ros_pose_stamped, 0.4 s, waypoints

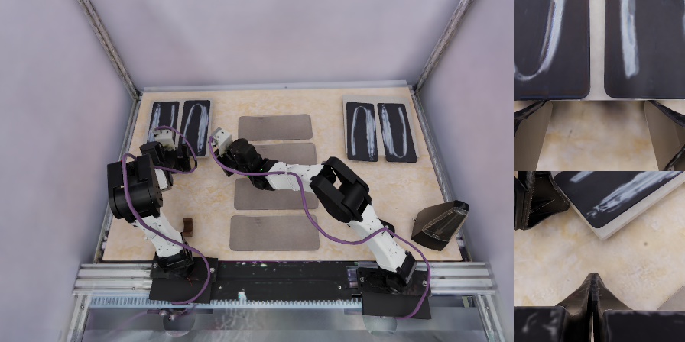R 355 243 66, 50 78 -38, 84 -54 0, 0. L 380 413 19, 83 6 -55, 8 -100 1, 89. Camera -190 39 984, 48 7 -87, 7 -100 -4
right_pose: {position: {x: 0.3555, y: 0.2430, z: 0.0659}, orientation: {x: -0.731, y: -0.396, z: -0.487, w: 0.267}}
right_gripper: {position: 0.0000}
left_pose: {position: {x: 0.3798, y: 0.4128, z: 0.0194}, orientation: {x: -0.880, y: -0.040, z: -0.473, w: 0.014}}
left_gripper: {position: 0.0894}

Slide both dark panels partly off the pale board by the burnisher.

right_pose: {position: {x: 0.3575, y: 0.2422, z: 0.0684}, orientation: {x: -0.730, y: -0.395, z: -0.490, w: 0.267}}
left_pose: {position: {x: 0.3927, y: 0.4161, z: 0.0261}, orientation: {x: -0.873, y: -0.042, z: -0.485, w: 0.020}}
left_gripper: {position: 0.0900}
